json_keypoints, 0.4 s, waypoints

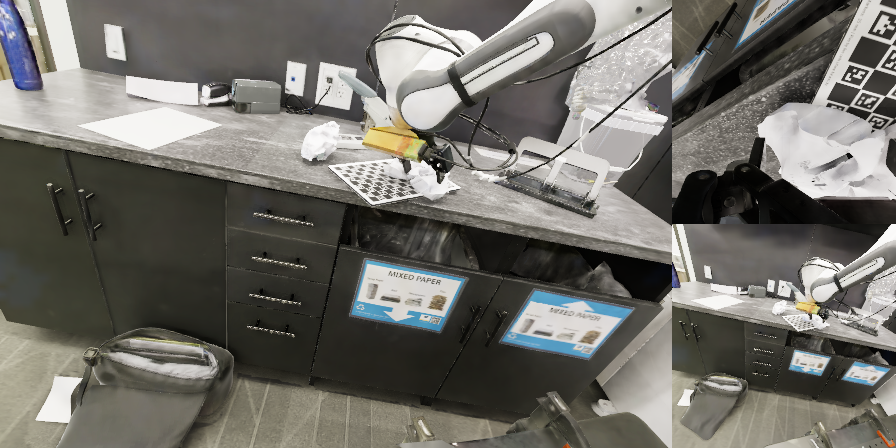R 696 -39 57, 17 -52 -84, 84 52 -16, 88. Camera 28 361 347, 81 -25 -53, -19 -97 17
{"arm": {"points": [676.2, 23.3, 158.1, 650.6, -66.9, 65.6, 741.4, -10.4, 48.8]}}

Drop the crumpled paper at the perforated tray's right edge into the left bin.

{"arm": {"points": [689.5, 0.1, 152.3, 685.6, -81.2, 57.8, 742.1, -44.5, 48.4]}}
